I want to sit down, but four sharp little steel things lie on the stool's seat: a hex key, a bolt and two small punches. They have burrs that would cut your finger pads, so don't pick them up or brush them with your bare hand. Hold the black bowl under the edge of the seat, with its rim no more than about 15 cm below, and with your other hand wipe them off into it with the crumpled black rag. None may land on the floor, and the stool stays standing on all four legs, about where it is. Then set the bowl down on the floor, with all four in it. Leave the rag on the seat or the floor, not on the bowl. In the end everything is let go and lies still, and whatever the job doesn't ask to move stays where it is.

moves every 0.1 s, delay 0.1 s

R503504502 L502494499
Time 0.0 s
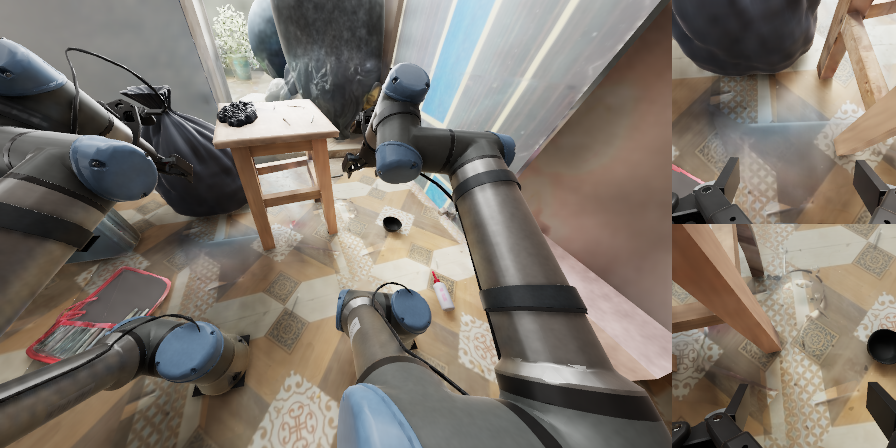C546 R526582386492588547598499517087 L391580364490586549598501519087

R507507504500499501500 L504489498501499500500
R516517509500497502495 L509472496502497500500
R523523512500495504495 L513461494503495501500
R534535518499493505490 L518443491504493501500
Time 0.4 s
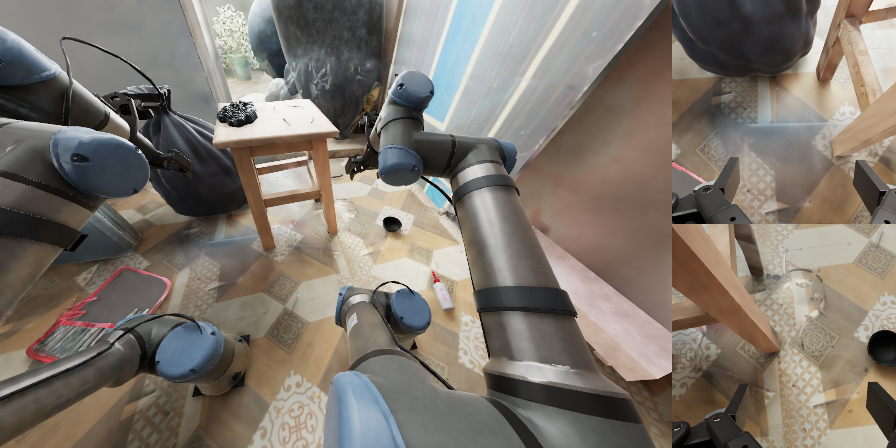C546 R530586388490588547598501520085 L393574363489586550598501521087

R540541521499492506495 L521436490505493501500
R546547524499491506490 L526431492506492501500
R546548524499491507494 L529434495506492501500
R547549525499491507489 L535443503505493501500
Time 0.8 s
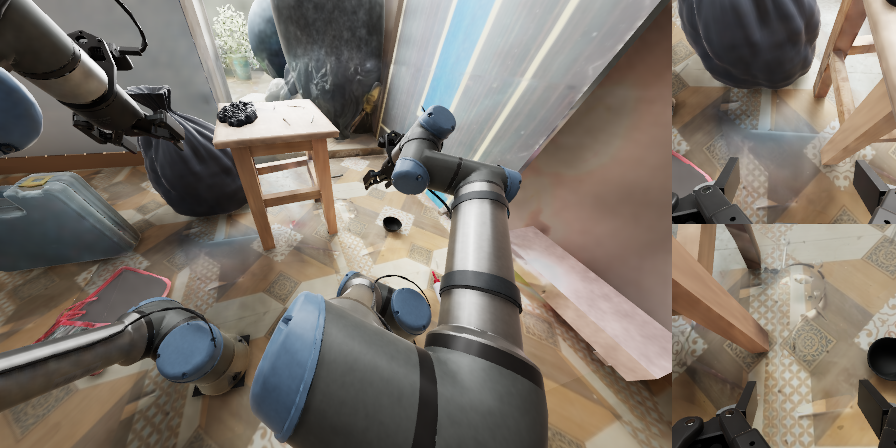C546 R545601396479587545595508530074 L401552360482583554595501531087

R546549525499491507494 L538449509505494501500
R547549525500491506489 L546460518504497501500
R547548525500491506494 L550465523504498501500
R547548524499491507489 L557476532503500501500
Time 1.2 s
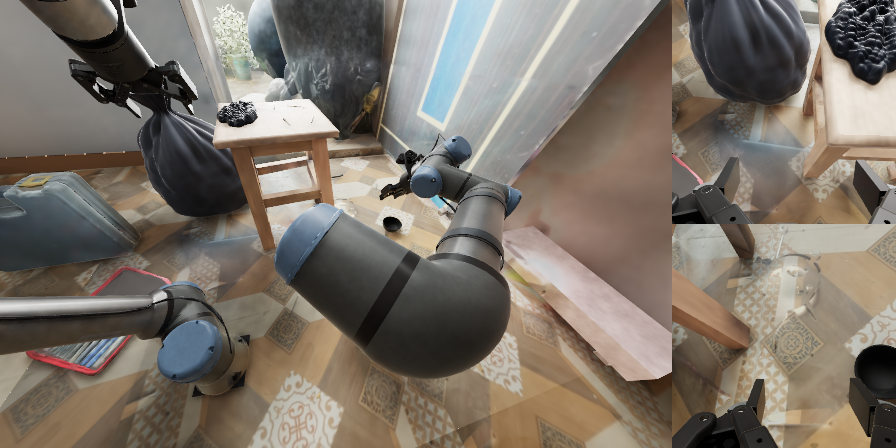C546 R562618405467585541590516540063 L416534363478579557593500537087

R546548524499491507494 L560480537503500501500
R547547525499491507489 L563485540503500502500
R547548525500492506494 L562484540503500501500
R547547525499492506489 L555487535
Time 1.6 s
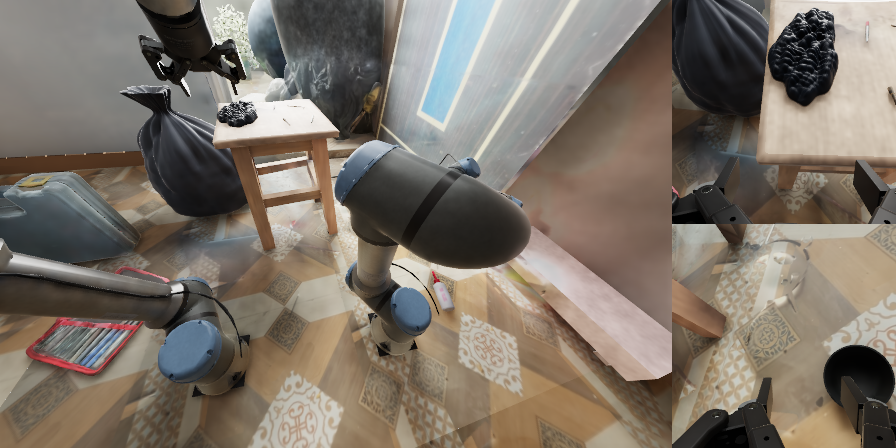C546 R578636414455582535583524550052 L437527377476576560593500537087

R546546524500492506494 L546488530502500501500
R539539521499492506491 L531492520
R533533517500493505500 L521495513
R521522512500496503495 L509498505
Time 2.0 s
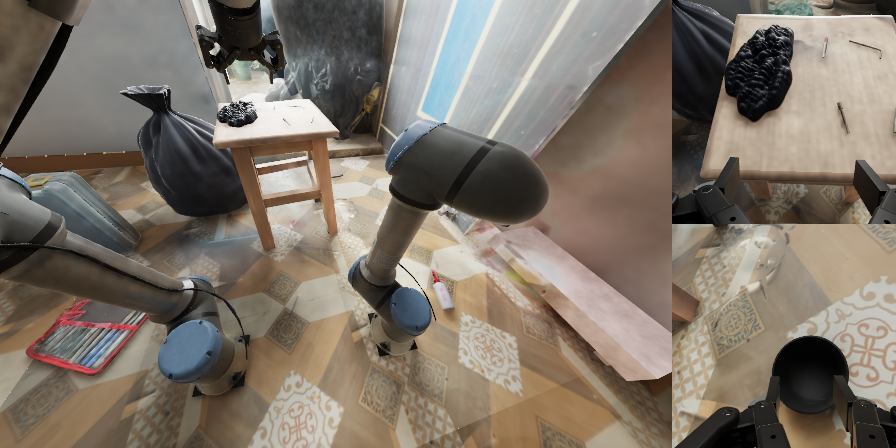C546 R594652422446579529576531558042 L453523387475575562593501537087

R515515508500498502500 L504499502
R506506504
R504502502
hold
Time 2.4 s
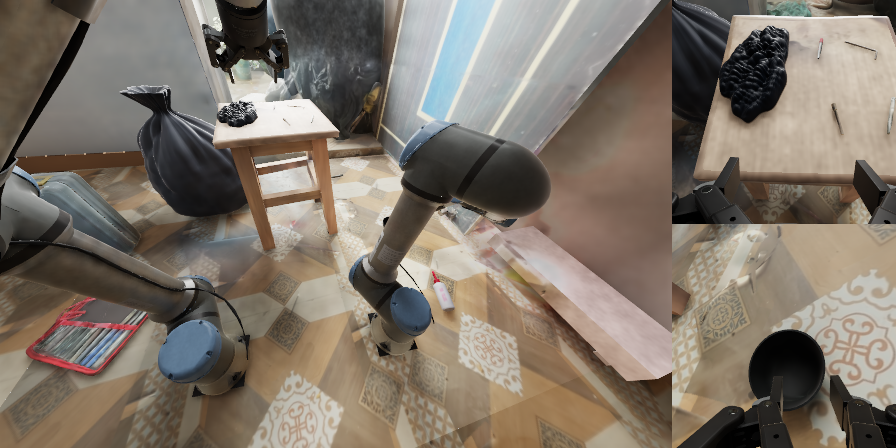C546 R599657425443577528573533560038 L454523388475575562593501537087

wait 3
R498505503 L497501504501502500500
R495509506 L494502508501503500500
R489519513 L485506518501508500491
R484527518 L480508525501511500491
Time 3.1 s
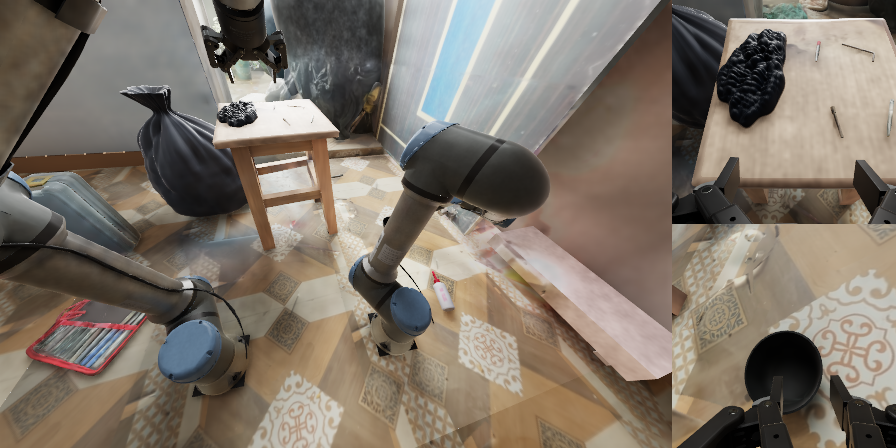C546 R598659426443577528573532560038 L453523390477574563594500534087

R484530518 L469513537501517500480
R488528513 L464515544501519500488
R493525506 L458518550502522500477
R496525503 L459518551502522500488
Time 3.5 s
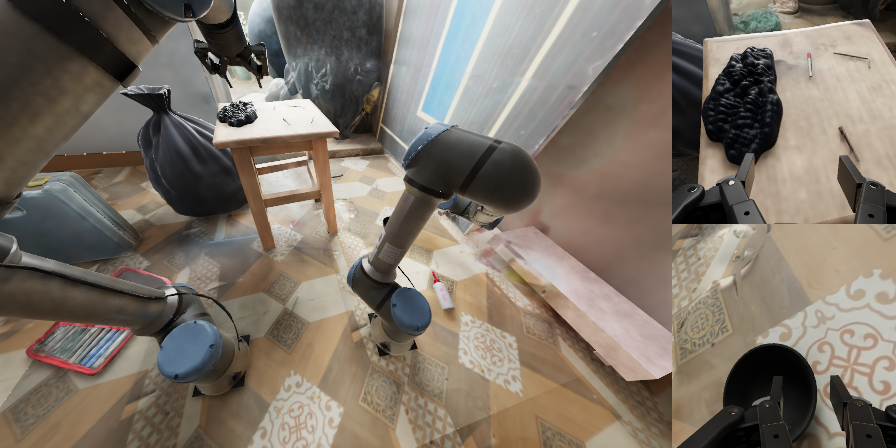C546 R594669432443577528573532560038 L442528403491573568599499514067

R498521501 L459519551502522501478
R498517500 L460518551501521501488
R498509499500500500461 L466516543501518500483
R499504499500500500461 L471513536501515500492
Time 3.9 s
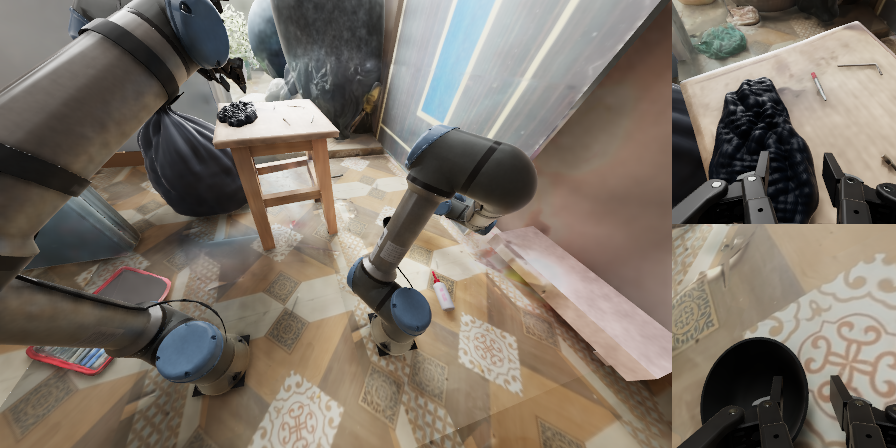C546 R593676432443577528573533560038 L427534421509572569599500486044

R499501500500500500462 L481508523501510500491
R499501500500499500479 L487505516501507500500
R499501500500499500492 L495502507500503500500
R499500500500500500492 L498501503
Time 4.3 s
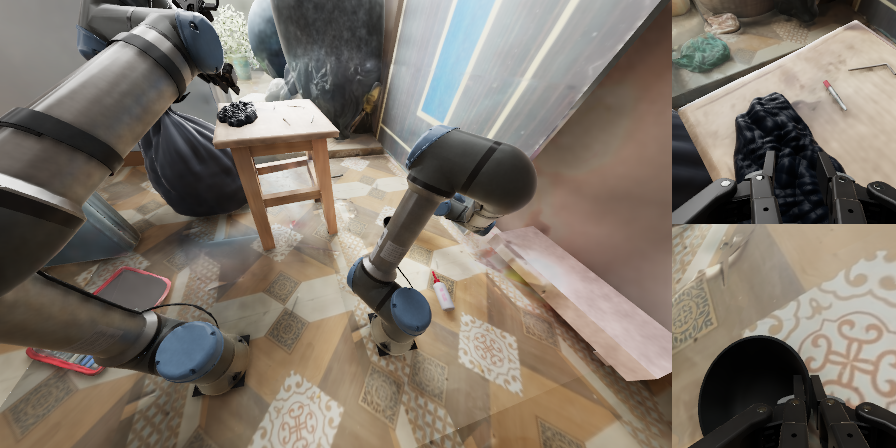C546 R593676432443577528573532560008 L421537430518571568597500474035

R499500500500500500492
hold
hold
hold
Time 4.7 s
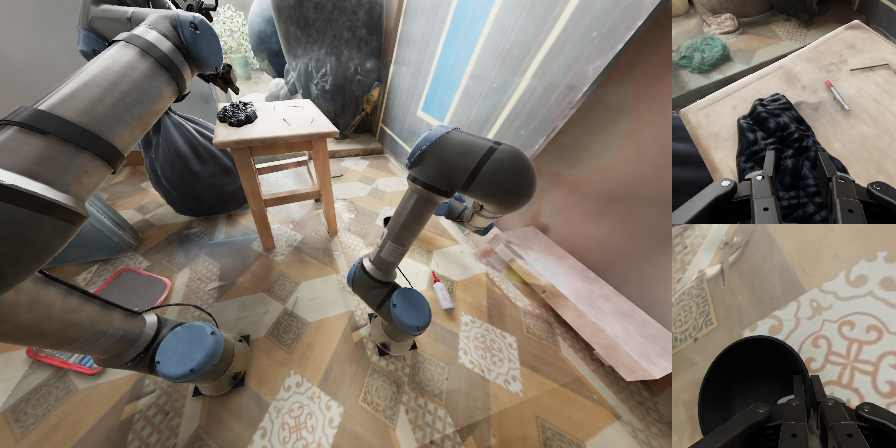C546 R593676432443577528573532560008 L420537430518571568596500474035

R500494500 L500505501
R500488500 L500510502
R500471501 L500517503500501500500
R499460501 L500518502
